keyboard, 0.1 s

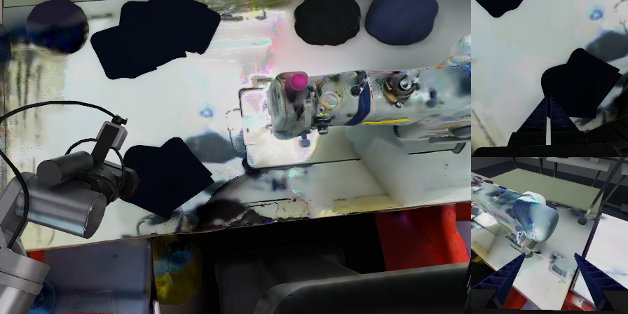R 689 620 168, -47 56 68, 81 -4 59, 103. L -207 796 87, 11 94 32, 95 0 -33, 9. Camera 841, 4 99 14, 100 -4 0

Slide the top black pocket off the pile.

L> a5 s4 q3 x9
